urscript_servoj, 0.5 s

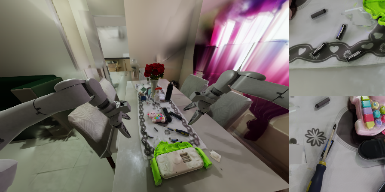R joints -16 -82 -27 -115 17 -34 78, 487 -291 172, 17 35 -92, 98 -13 14, 119. L joints 9 71 33 -149 -20 75 -67, 399 130 174, 18 -35 -92, -98 -13 -14, 119. Base. Head 0 30. Camera 45 24 619, 86 0 -51, -1 -100 -2
servoj([-0.2876, -1.4317, -0.4716, -2.0104, 0.2936, -0.5971, 1.3557]) # right
rq_move(2) # right
servoj([0.1528, 1.2316, 0.5749, -2.5950, -0.3460, 1.3151, -1.1763]) # left
rq_move(3) # left
set_base([0.000, 0.000, 0.0000])
set_head([0.0000, 0.5241])

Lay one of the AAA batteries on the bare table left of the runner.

rq_move(3) # right
rq_move(1) # left
set_base([0.024, 0.009, -0.0032])
